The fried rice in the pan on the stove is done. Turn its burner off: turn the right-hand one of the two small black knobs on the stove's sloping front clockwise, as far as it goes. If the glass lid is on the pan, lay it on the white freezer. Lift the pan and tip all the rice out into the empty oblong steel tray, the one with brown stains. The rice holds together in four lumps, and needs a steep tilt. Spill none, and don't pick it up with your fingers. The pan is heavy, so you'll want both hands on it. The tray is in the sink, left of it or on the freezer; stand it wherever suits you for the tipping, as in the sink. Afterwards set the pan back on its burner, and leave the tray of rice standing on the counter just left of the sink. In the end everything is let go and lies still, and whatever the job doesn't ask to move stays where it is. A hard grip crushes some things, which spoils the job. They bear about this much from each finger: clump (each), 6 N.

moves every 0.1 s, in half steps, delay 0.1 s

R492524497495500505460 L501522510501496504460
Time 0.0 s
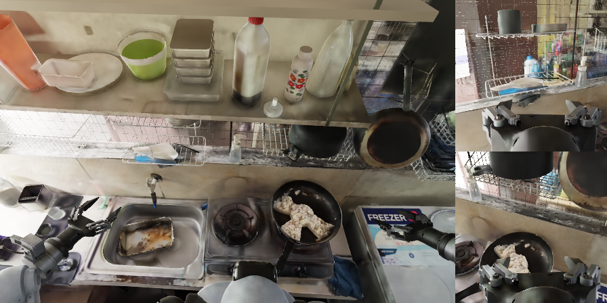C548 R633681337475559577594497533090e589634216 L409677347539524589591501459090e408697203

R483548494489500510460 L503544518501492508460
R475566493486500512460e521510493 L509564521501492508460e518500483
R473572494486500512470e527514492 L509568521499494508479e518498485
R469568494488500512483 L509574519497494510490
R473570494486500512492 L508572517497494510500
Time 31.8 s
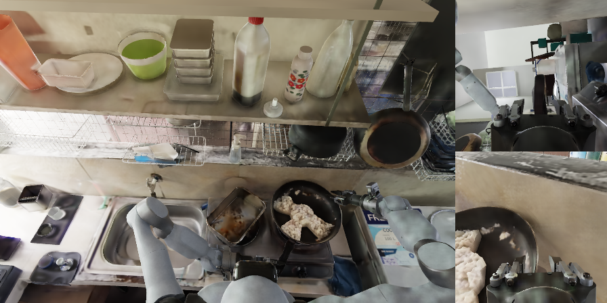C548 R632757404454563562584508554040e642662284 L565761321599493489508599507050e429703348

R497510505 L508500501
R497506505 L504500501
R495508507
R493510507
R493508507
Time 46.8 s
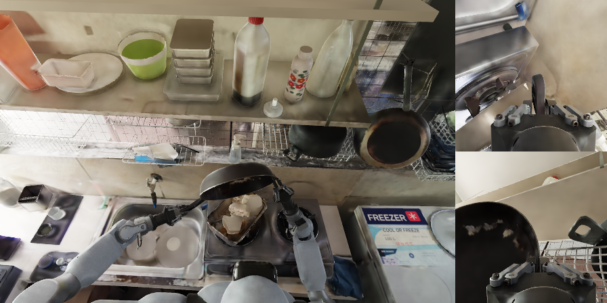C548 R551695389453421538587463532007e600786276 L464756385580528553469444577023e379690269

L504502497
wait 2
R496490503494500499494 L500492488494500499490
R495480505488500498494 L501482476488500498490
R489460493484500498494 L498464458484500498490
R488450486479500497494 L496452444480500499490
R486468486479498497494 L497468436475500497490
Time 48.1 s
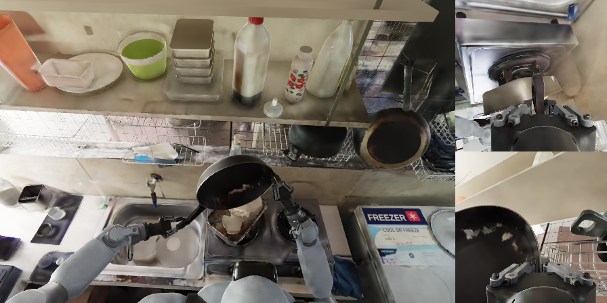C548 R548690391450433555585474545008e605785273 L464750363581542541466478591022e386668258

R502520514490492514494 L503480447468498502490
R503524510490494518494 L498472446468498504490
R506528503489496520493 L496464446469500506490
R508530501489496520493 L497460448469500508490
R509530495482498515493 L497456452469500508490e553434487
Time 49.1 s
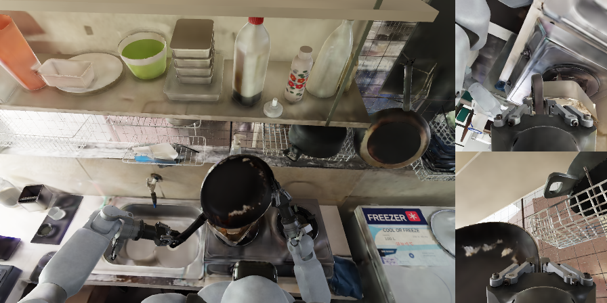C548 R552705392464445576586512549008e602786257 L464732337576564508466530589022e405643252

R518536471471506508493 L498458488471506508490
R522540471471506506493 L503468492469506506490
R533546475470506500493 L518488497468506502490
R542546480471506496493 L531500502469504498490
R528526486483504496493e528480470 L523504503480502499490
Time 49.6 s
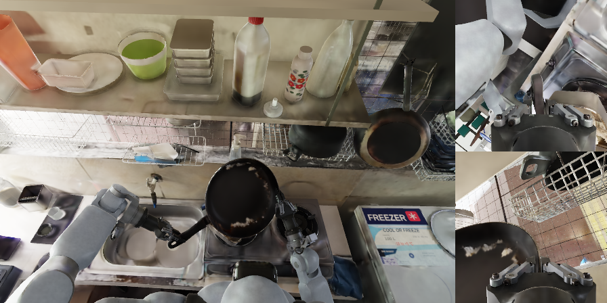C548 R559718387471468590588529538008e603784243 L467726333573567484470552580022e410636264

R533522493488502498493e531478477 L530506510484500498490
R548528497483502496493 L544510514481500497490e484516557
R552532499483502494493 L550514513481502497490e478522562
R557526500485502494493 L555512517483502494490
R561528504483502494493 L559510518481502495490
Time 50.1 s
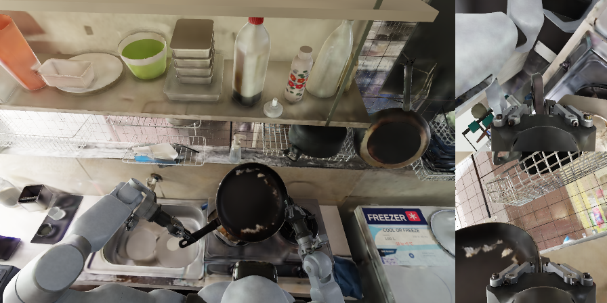C548 R570726386473484595590532531008e610778236 L477729334574562472473565571022e409638278

R559526504485502496493 L557510518481500495490
R561520506485502496493e550464493 L559508520483500496490
R566518509483500494493e564454499 L564506521481500495490
R562512509485500492493 L560504522483502494490e516516570
R562512513485500492493 L562506524483500494490e518520572
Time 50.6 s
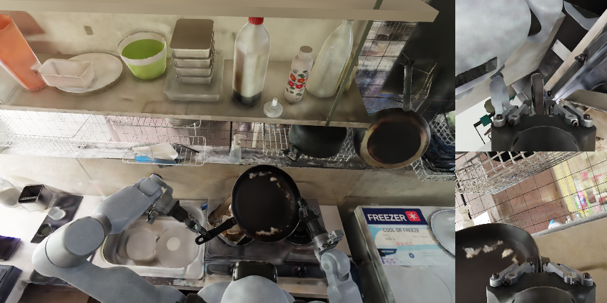C548 R586733388474499597591533525008e621770235 L492731338576553462477576561022e413640296

R567512515483500492493e576432506 L568504525481498493490
R563508515485500492493e585416504 L564504523481498493490
R557506516484496488493 L564508513481496491490
R555504519482492486493 L569510504482492488490
R551496519486490488493e567408519 L567510501482492488490
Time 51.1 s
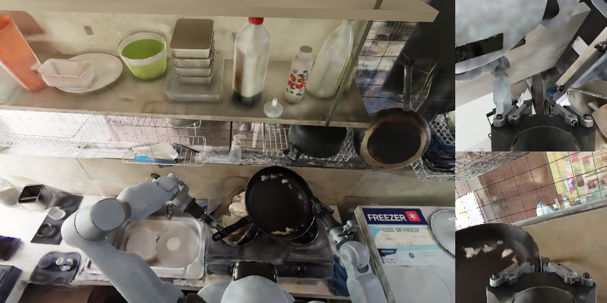C548 R602737392474517595593530521008e636755237 L508734341580541456482586547022e418645312

R543492518488488490493e567394515 L563508491484490490490
R538496515486486488493 L566508479484488488490e493526521
R534494511488486488493 L561506475486488488490e488526518
R530492510488486490493e537414519 L561502471486486488490
R528492510488484490493e535404521 L562498469486484488490
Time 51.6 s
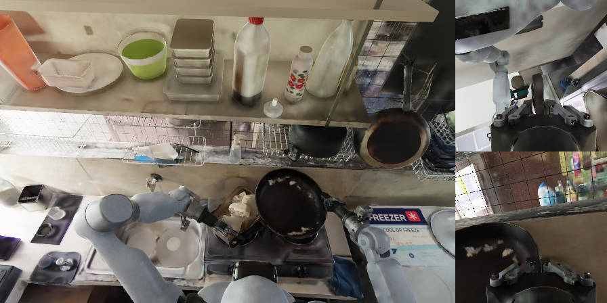C548 R613737396467531589594523527008e649735242 L524737336587528460486593535022e419650319

R523492509489484491493 L558498468488486490490
R521498509489484491493 L558498468486486490490
R523500509489484491493 L562498469486486490490
R521500509487484492493 L558496470486486490490
R519506509487484492493e513428538 L561502471486486488490e499542535
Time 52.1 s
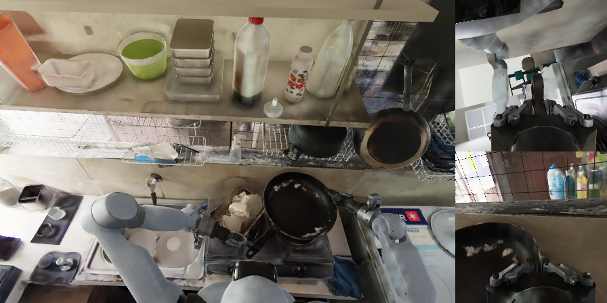C548 R620737398459543580591518537008e655717249 L539737328594517469491597523022e420654324

R520510511486484488493 L565508473484484486490e500558546
R516512510488486490493 L555506476486486488490
R512510510490486489493 L554514478488488488490
R511516509490486489493 L552522481490488485490
R507516507491488491493 L542522484490490487490
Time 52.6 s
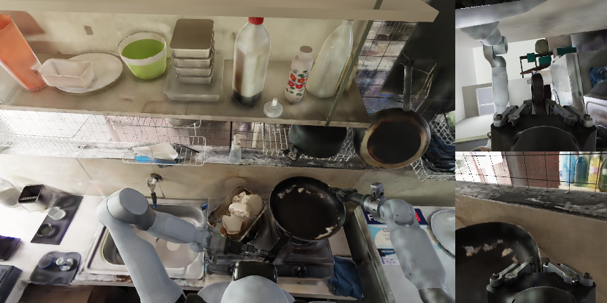C548 R625740401455555570588513546008e656702258 L554740321598504480498599513022e423666334

R505514505493490493493 L533520489493492491490
R503512506495492495493 L529520494495494493490
R501512504497494496493 L524518497495494493490e512556527
R501510504497494496493 L518516499497496494490e507550519
R500508502e496476513 L514514502499496496490
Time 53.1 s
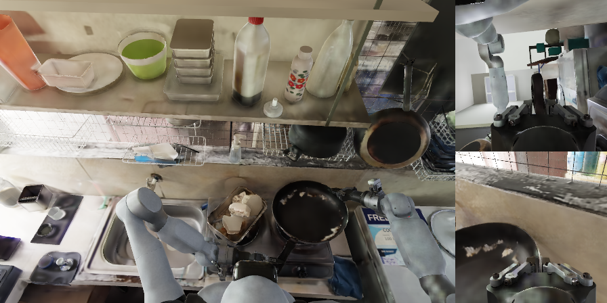C548 R627745402454561564585510551008e656695264 L561745317599496486505600508022e429680344

R500506502 L511512505
R500504502500498498493 L509512505499498496490
R498504502 L509510507
R498504502 L507510505
R498506502500498500493 L507510505
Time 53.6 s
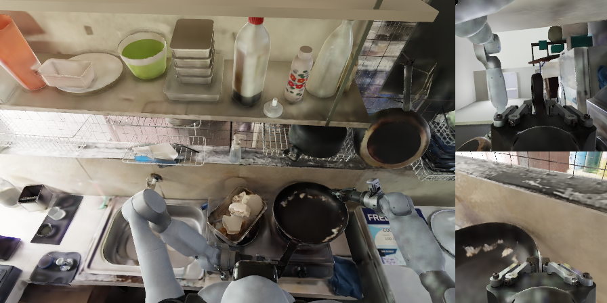C548 R628747403454563563584509553008e656692266 L564748317599494488506600507022e431687346

Re497482508 L507506505500498498490
Re497484506 L505502505
R498494500 L503498508
R496494501 L501498508
R496494501 L501498508
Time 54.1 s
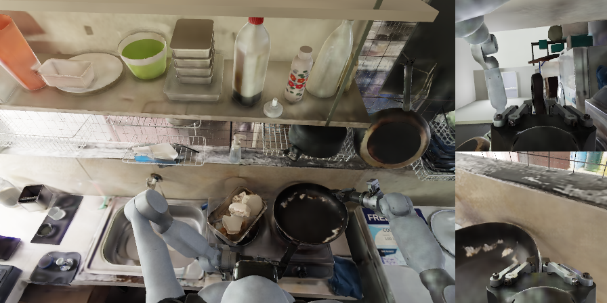C548 R628749403454563563584508553008e655690267 L564750316599494489507600507022e432688347

R496494501 L501498508
R496494501 L501500508
R496496501 L501500506
R496496501 L501500506
R495496507503498504493 L501502510504498501490
R493498511507496507493 L502508514507498505490
R492502515509496509493 L503512518509498509490
R492504517510496511493 L501516520512498510490
R492508517510496511493 L501522520512498510490
R492512517510498511493 L501526520512498510490
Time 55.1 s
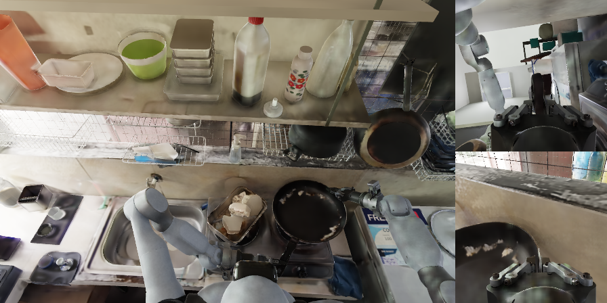C548 R628749406449555566583510555008e655690269 L565752319599501490501599513022e433685347

R494516513507498509493 L501528518509498509490
R493516509505498505493 L500524516507498505490
R495512507505498503493 L500520512506498503490
R494510503 L499518510
R496510503 L499516508
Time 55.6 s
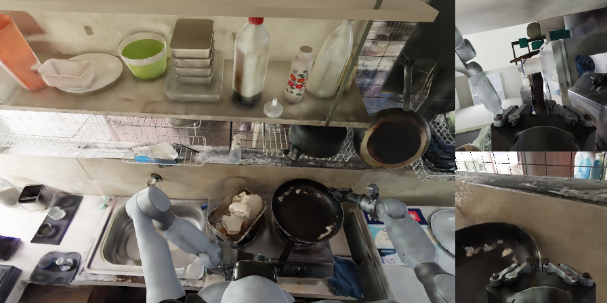C548 R627753409446548569582511557008e655690273 L565758321599507491495598519022e435684347

R496512503 L499516508
R496508503 L499512508
R498508500 L499510508
R496508501 L499512508
R496506501 L499510508
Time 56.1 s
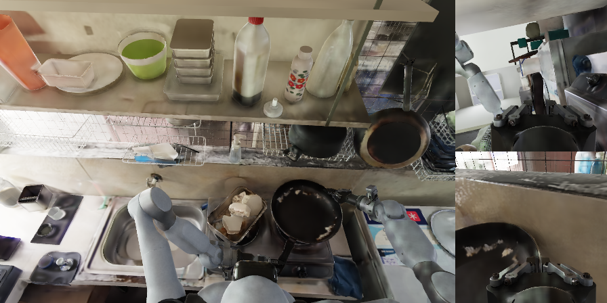C548 R627755409445548569581511557008e655690274 L565760322599507491495598519022e435686348

L501506508
L501502508
L499502508
L499502508
L499502508
L499502508
L499502508
R496504501 L499506506
R496508501 L501510506
R498506500500498502533 L501508506502498502530
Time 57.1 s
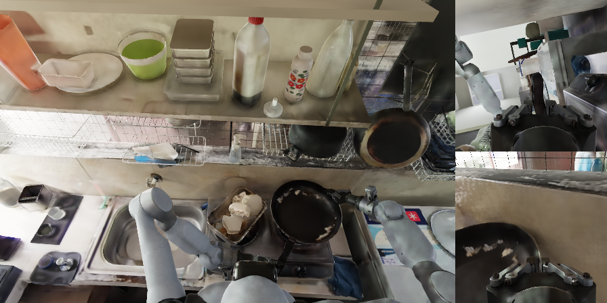C548 R627756409445548569581511557008e655690274 L565761322599507491495598520022e436687349

R498502500500498502533 L499504506502498502530
R500502500500500500528 L498502502500500502526
R504502501500502498510 L497506496498502500509
R504504501 L498508498
R502500500 L498510498
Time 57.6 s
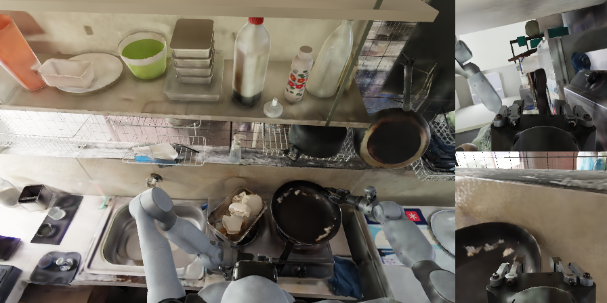C548 R626757409444547568581511558040e655690275 L565761323600506492495598521051e436687349

L498506498
L498504498
R512490488 L476502501
R523480475 L452498503
R526458470 L434494503497500510500
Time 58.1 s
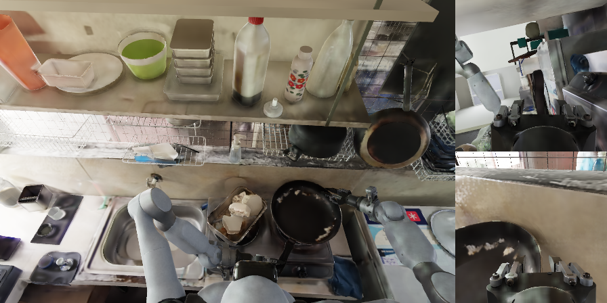C548 R627756408445548568581511558040e655691272 L562762323599507492495598521051e434685347

R522444471 L429492496494502517500
R514450482 L449490495496502513500
R515454480502502500500 L460492491495504521473e470434456
R522456471502504498500 L461492483492506531473e476410441
R522454473504506499500 L466482485495508535480
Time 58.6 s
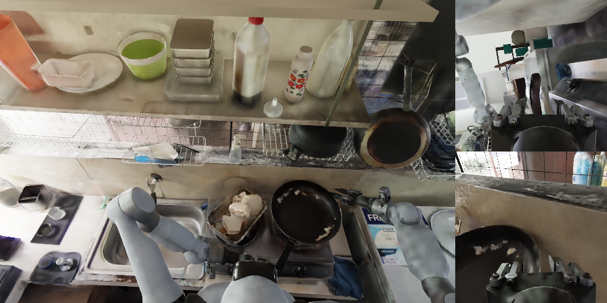C548 R633746401446549569582511556040e656697263 L548761321597522488480597516036e425670338

R519462475504506499500 L471486484497508535494
R508478485 L478488487499510535500
R499488496 L482490486501510536500
R496496501 L489490493505510536500
L495488493507512535500e543428444
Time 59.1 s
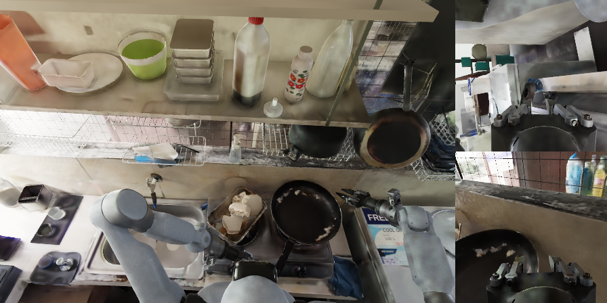C548 R637740397449548571584509554040e656706256 L542760318583552481450586514024e430646322

L500490498509512535500e549438449
L507488505511512533500
L508490511511512533500
L510488517513512535500
L512488525517512534500e545474474
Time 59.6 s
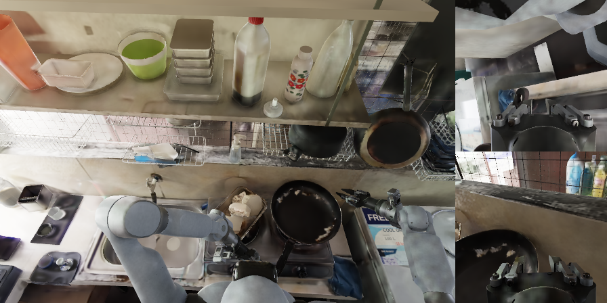C548 R637740397449548571584509554040e656706256 L541758318561576477428565524024e445630310

L514486530519512532500e529488488
L519480534518512528500
L516482542520512529500
L510482555522512529500e540494498
L507480562524512527500e521506517
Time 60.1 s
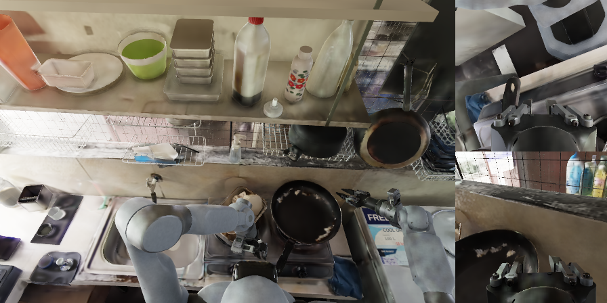C548 R637740397449548571584509554040e656706256 L542756326533593486416535540024e459625304

L509478563523512521500
L504482568525514521500
L494484576529514520500e510512525
L492486576531512520500e492520542
L503492538515508508500
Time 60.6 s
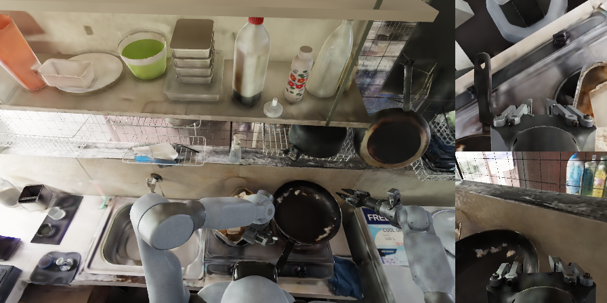C548 R637740397449548571584509554040e656706256 L540752345511599507416505554024e464626307

L503498534517510506500
L493500548524512511500e493518533
L495502533518508510500e482526543
L503506522513508504500
L500506528517510506500
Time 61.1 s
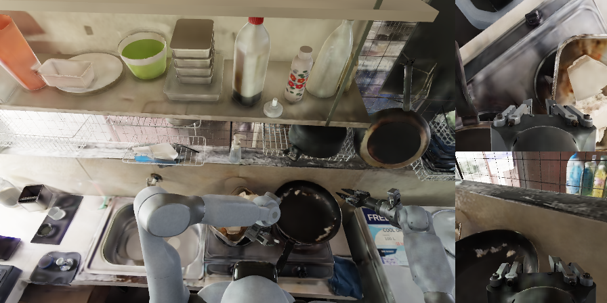C548 R637740397449548571584509554040e656706256 L538752355504597523421489560024e462630315

L495508525517508508500e491524536
L497508510511504505500e480534547
L505510503506506501500
L503508510510506503500
L501508510511506505500e494524529
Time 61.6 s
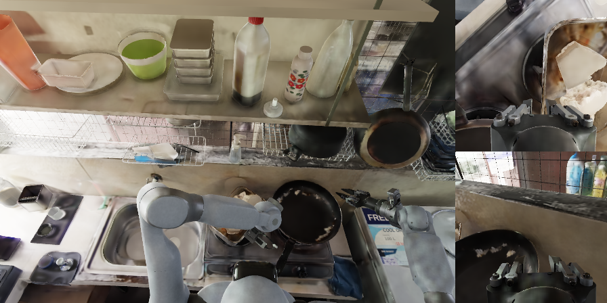C548 R637740397449548571584509554040e656706256 L538753361501594535425477562024e460635321

L499508506509506505500e489532538
L504508499
L502506502504502501500
L501504508508504503500e495522525
L501508508508504503500e492530531
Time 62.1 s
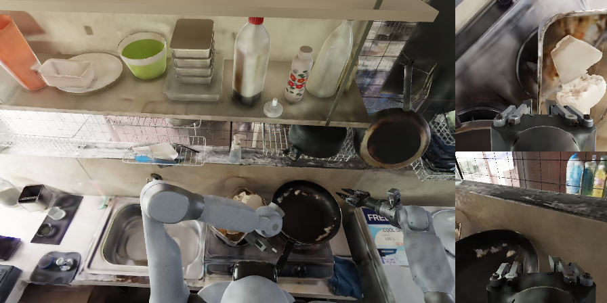C548 R637740397449548571584509554040e656706256 L537754364499591542428470563024e460639326

L504508497
L503502495
hold
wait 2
L503514508
L504530518498498498500
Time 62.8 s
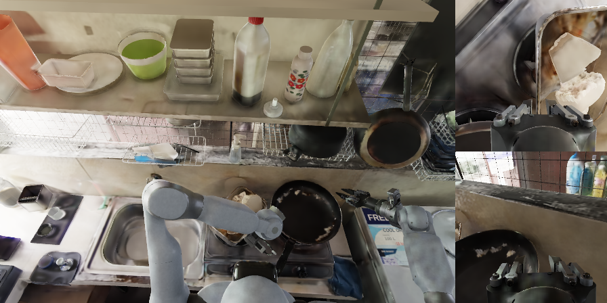C548 R637740397449548571584509554040e656706256 L538755365500589545429468563024e459643330

L503542522e498550545
L501542522e495558549
L503530510498498498500
L503522508
L502520512e494538527
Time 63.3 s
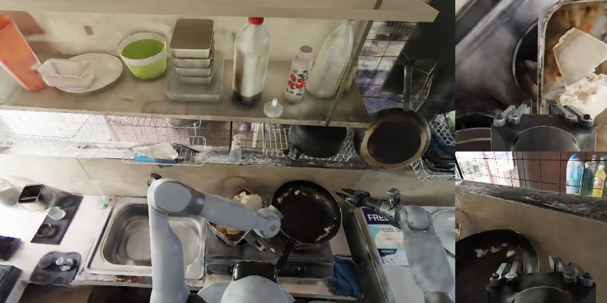C548 R637740397449548571584509554040e656706256 L538763369500590544428469563024e459652338

L499524510e490546532
L501520506
L503510504
L501508504
L501510506e492530517
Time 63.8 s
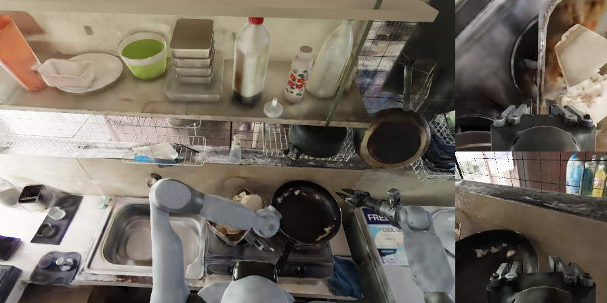C548 R637740397449548571584509554040e656706256 L538767371500590544428469562024e458658342

L499512506e491536521
L503514504
L503508504
L499502504500500500476
L496500503500500500476
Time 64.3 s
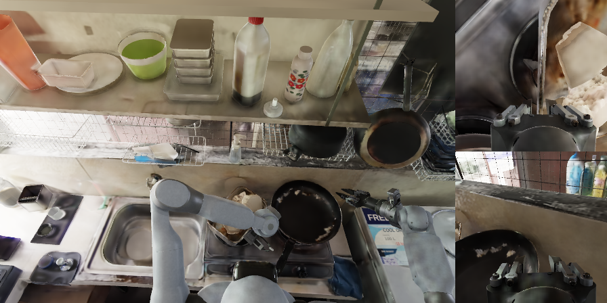C548 R637740397449548571584509554040e656706256 L538769372500590544428469562019e457663345

L498500502500500500485e493512505
L498502500498500500493e495512507
L500502500498500500493
L500502500500498500493
hold
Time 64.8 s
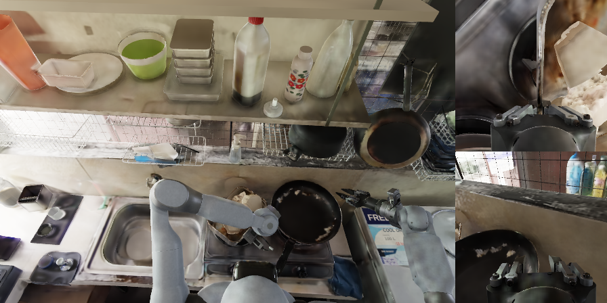C548 R637740397449548571584509554040e656706256 L538769372500590544428469562007e456664345

hold
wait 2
L498484500503500495493
L496468503507500493493
L478442505514494488493
L465426507518488485494
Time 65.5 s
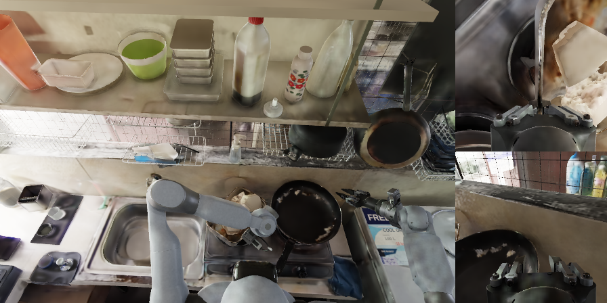C548 R637740397449548571584509554040e656706256 L537767372502589546426471560007e452663344

L445432510517482490494
L438450507513480494494
L436462505510480497494
L432468506508480497494e460460457
L428474506508478497494e463456453
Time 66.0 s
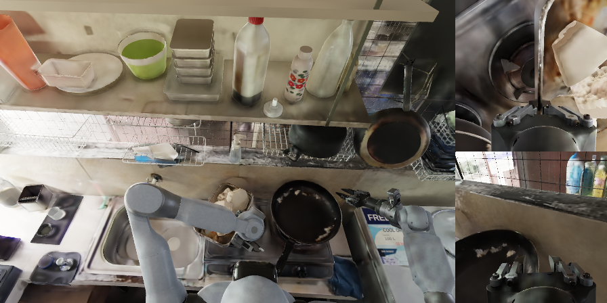C548 R637740397449548571584509554040e656706256 L522756372499585553415471544007e439657337

L426474506508478499494
L426482504506478499494
L428488504504478499494
L428492502504478499494e474468457
L428494502504478501494e481462454
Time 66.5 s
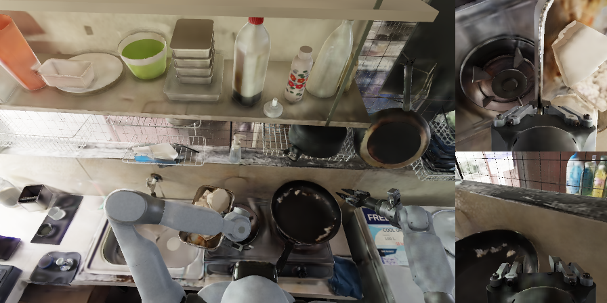C548 R637740397449548571584509554040e656706256 L504754371489584553408472526007e430652329

L424494503506478503494
L424498503504478501494
L425502498502478500494
L425502498504478499494e478478461
L425504498504478501494e486472456
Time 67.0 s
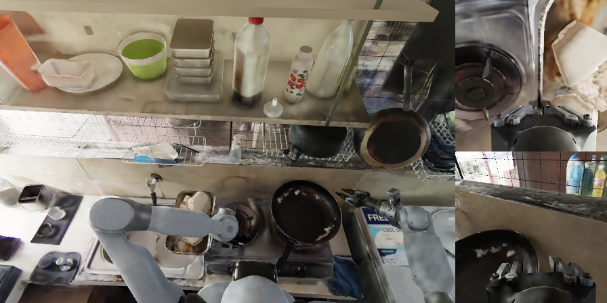C548 R637740397449548571584509554040e656706256 L485756369479584550404472507007e422650321

L423500499505478503494
L425502498502478502494
L425504496502478500494
L425506496504478499494e479488463
L424506494502478502494e488482461
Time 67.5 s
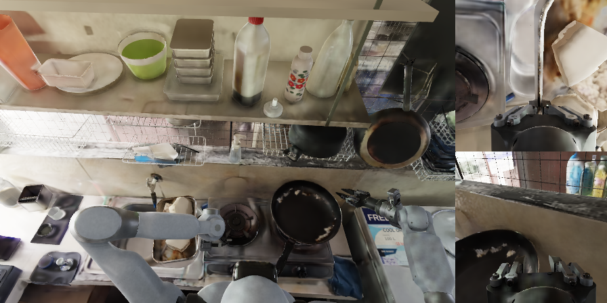C548 R637740397449548571584509554040e656706256 L467759367470584545405472488007e415648313

L424504494503478504494
L426506492504476501494
L428510490502476502494
L434510489502478502494e492490473
L432510491502478502494e496484472
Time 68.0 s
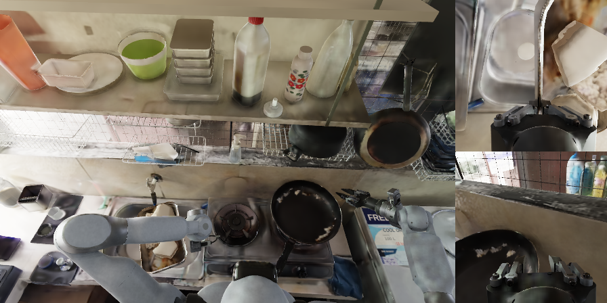C548 R637740397449548571584509554040e656706256 L449763363461584538409471469007e410648306

L428508492502478502494
L428512490502478502494
L428514494504482501494
L427516496502484502494e484500472
L428516494502484502494e488496471
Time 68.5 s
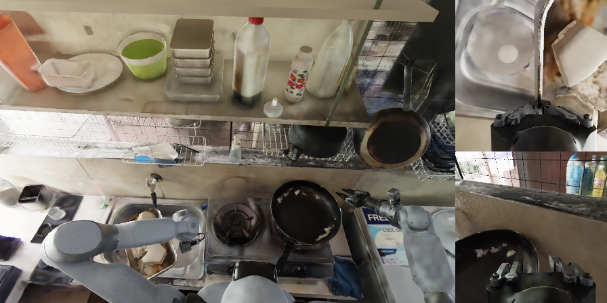C548 R637740397449548571584509554040e656706256 L432768360455584531416471454007e405649300

L426516504503490504494
L427520514
L428520518
L431520526502500500494
L432522536502502502494
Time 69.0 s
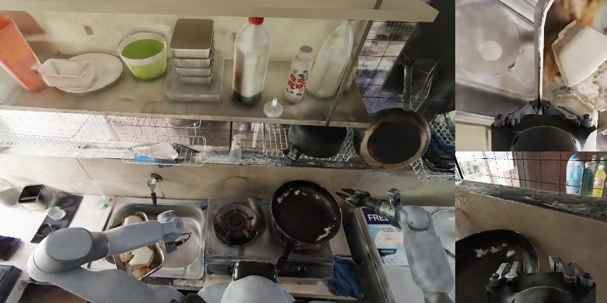C548 R637740397449548571584509554040e656706256 L416775361453584528418471450007e400652294

L433520540504504501494
L435520543502506502494
L436520545502506502494
L435518552503506504494
L434518548503508504494
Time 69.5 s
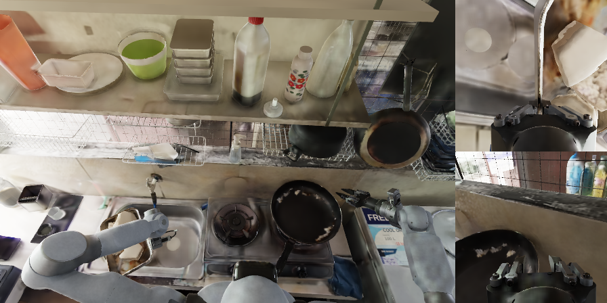C548 R637740397449548571584509554040e656706256 L401782370455584531415472455007e396657293

L434516548503508504494
L432514548503508504494
L430512548502512502494
L428508548502514502494
L424506547503512504494
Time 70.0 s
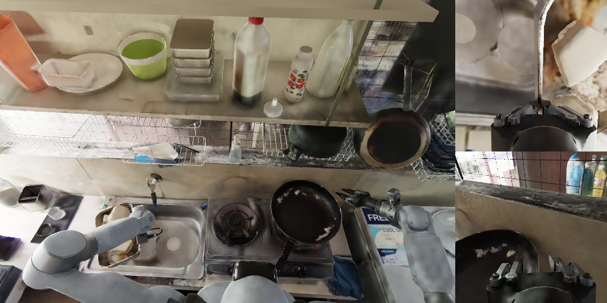C548 R637740397449548571584509554040e656706256 L388789379459584535411472464007e394661294

L424504549505516505494
L424504545503518504494
L423504543503518504494
L419500544505518503494
L419500540503518504494
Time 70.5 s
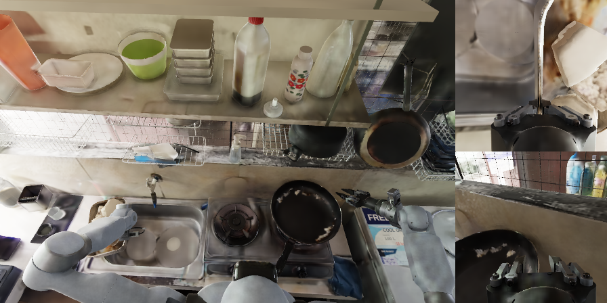C548 R637740397449548571584509554040e656706256 L372793389466584542406473479007e392665294

L416500538503518504494
L414498534503516506494
L411498529505512505494
L411496529505512503494
L413496526505512503494
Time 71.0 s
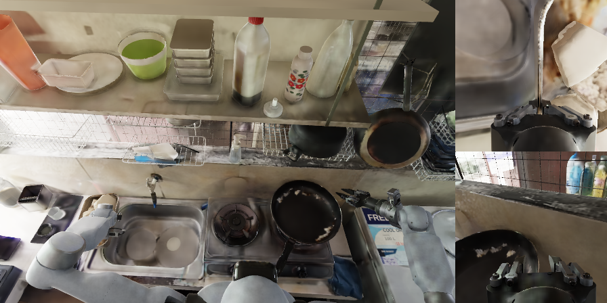C548 R637740397449548571584509554040e656706256 L355797394474584547404473494007e390670296

L409492527505510505494
L415490528505510505494
L419498526505508505494
L427504524505508503494
L438504519503506504494
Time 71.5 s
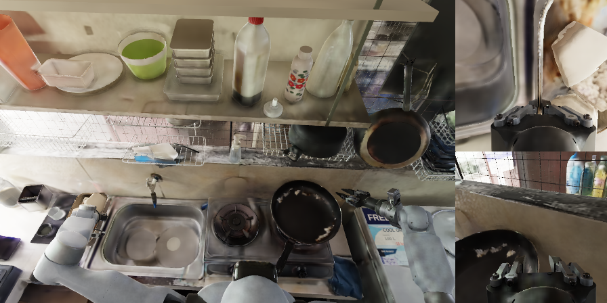C548 R637740397449548571584509554040e656706256 L338801397478584549404473503007e388678300

L456508516505504505494
L472510518505502505494
L486514514
L486508516
L489498520
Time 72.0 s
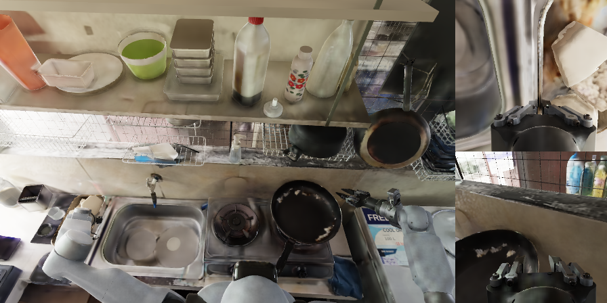C548 R637740397449548571584509554040e656706256 L331807397478584549404472505007e388685304

L492494517
L496496515
L496500515
L498504512
L499504510
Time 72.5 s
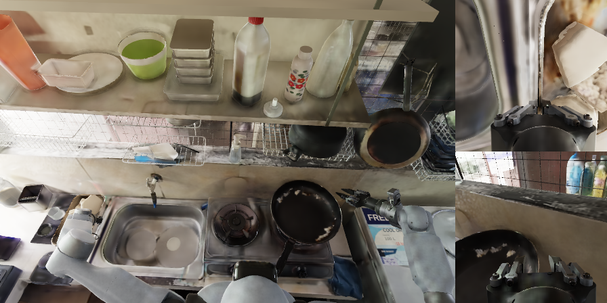C548 R637740397449548571584509554040e656706256 L329809399477583550404471505007e388687306

L499502508
L499498506
L499498504
L501498504
L501498504
L501498504
L501498504
L501498504
L501498504
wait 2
L500498502500502500514
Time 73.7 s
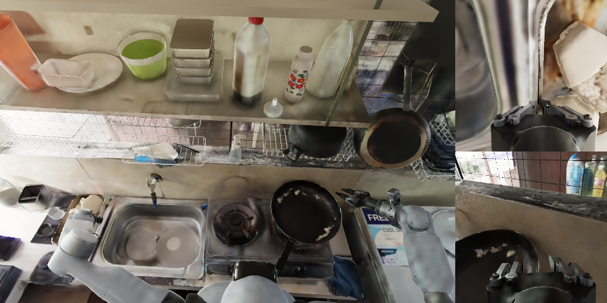C548 R637740397449548571584509554040e656706256 L329810399477583551405471505007e389688307

L500498502500502500512
L500498500500500500510
hold
L501502496
L499504496
